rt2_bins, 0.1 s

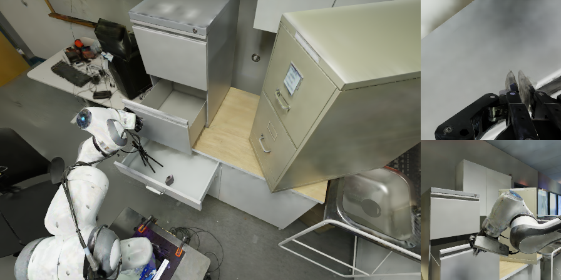R 514 288 318, 66 9 -75, 32 87 38, 4. Camera 102 -346 1116, 49 28 -82, 50 -87 0

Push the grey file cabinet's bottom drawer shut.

0 130 128 123 128 126 130 241
